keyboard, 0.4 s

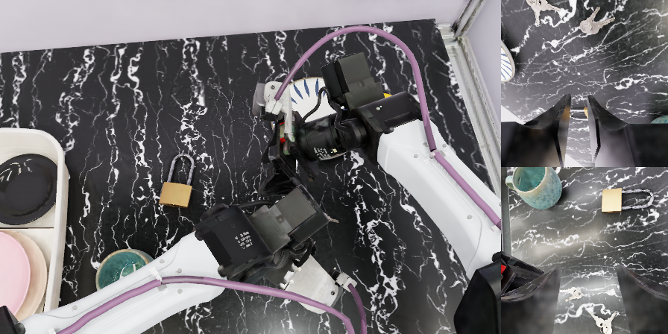R 15 657 291, -87 50 -5, 6 22 97, 61. L 18 711 198, 28 94 21, -54 34 -77, 21. Camera 847, -1 91 42, 100 1 0

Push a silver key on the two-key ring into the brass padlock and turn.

R> d1 r2 w1 x1 L> d7 f19 s6 k1 e15 j6
